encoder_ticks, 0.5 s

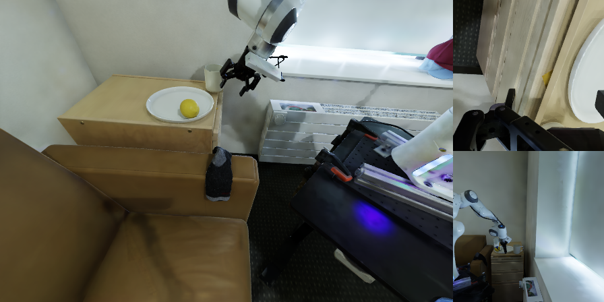R joints 45 39 -34 -121 96 153 -38, 599 112 101, 35 28 -89, 44 79 43, 88. Camera 155 574 423, 48 -50 -72, -68 -73 6
2559,2488,1666,671,3146,3786,1617,88

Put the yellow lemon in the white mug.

2741,2430,1586,623,2813,3851,1913,88
